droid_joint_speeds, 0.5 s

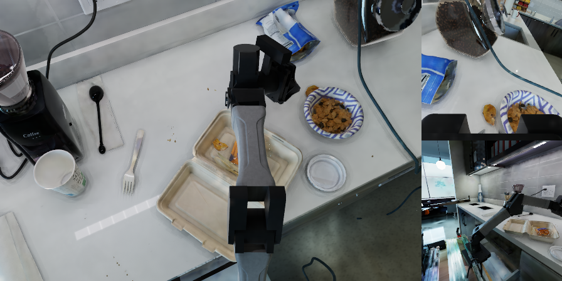R joints -28 144 132 -20 58 11, 472 -407 61, 0 -96 -29, -95 -9 29, 18. Camera 153 1 776, 37 -19 -91, -46 -89 0

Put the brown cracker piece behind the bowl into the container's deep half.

[-0.04, 0.11, 0.16, -0.02, -0.03, -0.03, 0.76]
